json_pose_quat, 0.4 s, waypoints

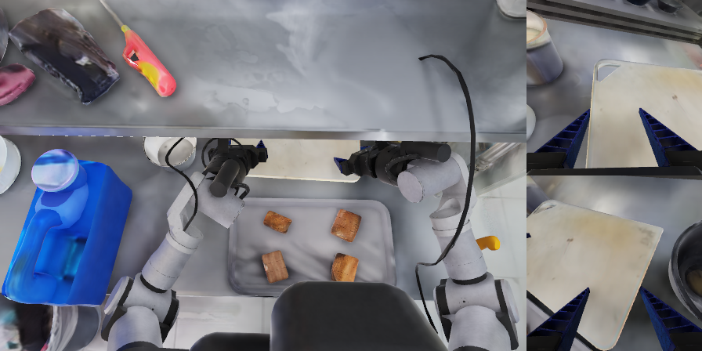R 522 -164 70, 55 41 -73, 45 -88 -16, 84. L 546 114 75, 79 -19 -58, -7 -97 22, 83. Camera 119 57 957, 35 1 -94, 2 -100 0
{"right": {"position": [0.522, -0.164, 0.070], "rotation": [0.155, -0.910, -0.189, -0.335], "gripper": 0.084}, "left": {"position": [0.546, 0.114, 0.075], "rotation": [0.115, 0.890, 0.016, 0.441], "gripper": 0.083}}

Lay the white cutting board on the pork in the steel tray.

{"right": {"position": [0.507, -0.154, 0.077], "rotation": [0.167, -0.905, -0.196, -0.339], "gripper": 0.081}, "left": {"position": [0.531, 0.097, 0.083], "rotation": [0.130, 0.884, 0.012, 0.448], "gripper": 0.080}}
